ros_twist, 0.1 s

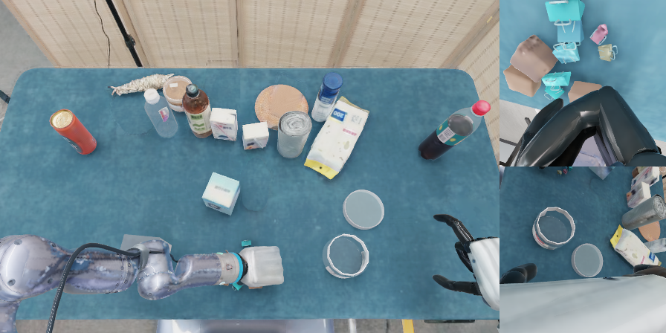R 329 -351 227, 33 56 -75, 88 10 46, 102, tips -16 72 136, -21 160 137, -27 79 86, -39 82 70, -56 79 65. L 269 -20 24, -36 20 -91, 9 -97 -25, 45, tips 10 93 118, 28 132 139, 30 80 88, 41 83 68, 58 79 64. Camera 235 -11 846, 36 2 -93, 4 -100 0

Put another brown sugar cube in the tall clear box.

right_twist: {linear: {x: 0.000, y: 0.000, z: 0.000}, angular: {x: 0.00, y: 0.00, z: 0.00}}
right_gripper: {position: 0.102}
right_thumb: {thumb_x: 0.000, thumb_y: 0.000, thumb_z: 0.000}
right_index: {index_x: 0.000, index_y: 0.000, index_z: 0.000}
right_middle: {middle_x: 0.000, middle_y: 0.000, middle_z: 0.000}
right_ring: {ring_x: 0.000, ring_y: 0.000, ring_z: 0.000}
right_little: {little_x: 0.000, little_y: 0.000, little_z: 0.000}
left_twist: {linear: {x: -0.010, y: 0.000, z: -0.018}, angular: {x: -0.01, y: 0.08, z: 0.02}}
left_gripper: {position: 0.037}
left_thumb: {thumb_x: 0.000, thumb_y: 0.000, thumb_z: 0.000}
left_index: {index_x: 0.000, index_y: 0.000, index_z: 0.000}
left_middle: {middle_x: 0.000, middle_y: 0.000, middle_z: 0.000}
left_ring: {ring_x: 0.000, ring_y: 0.000, ring_z: 0.000}
left_little: {little_x: 0.000, little_y: 0.000, little_z: 0.000}
